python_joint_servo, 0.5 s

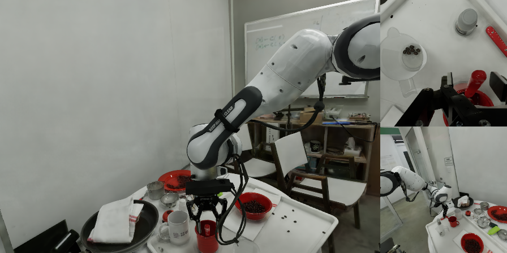R joints 2 58 0 -82 18 130 48, 659 68 138, -17 23 -96, 85 52 -2, 50. Camera 361 560 628, 56 -80 -24, -83 -56 -7
arm.servo_j([0.032, 1.015, 0.001, -1.437, 0.310, 2.261, 0.843])
arm.gripper.move(0.050)

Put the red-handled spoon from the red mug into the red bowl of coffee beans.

arm.servo_j([0.032, 1.016, 0.004, -1.445, 0.311, 2.296, 0.820])
